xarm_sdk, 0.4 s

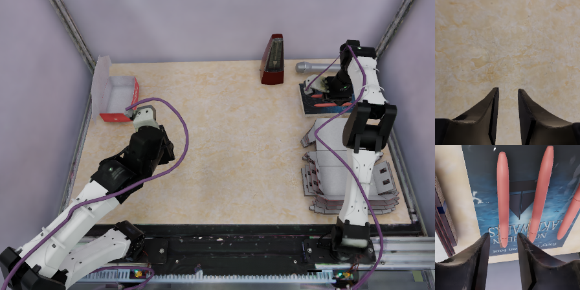R 523 -386 65, 14 10 -99, 99 3 14, 31. L 256 196 214, 83 -7 -55, 6 -97 23, 21. Camera -165 19 969, 49 3 -87, 0 -100 -4
right.set_servo_cartesian([523.1, -385.7, 65.2, 171.9, -5.5, 92.3])
right.set_gripper_position(294)
left.set_servo_cartesian([255.8, 196.2, 213.7, 157.5, -53.7, 22.2])
left.set_gripper_position(203)

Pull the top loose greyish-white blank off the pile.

right.set_servo_cartesian([501.1, -382.3, 103.1, 172.1, -5.3, 92.4])
right.set_gripper_position(305)
left.set_servo_cartesian([250.1, 144.7, 206.7, 154.3, -48.7, 24.8])
left.set_gripper_position(197)
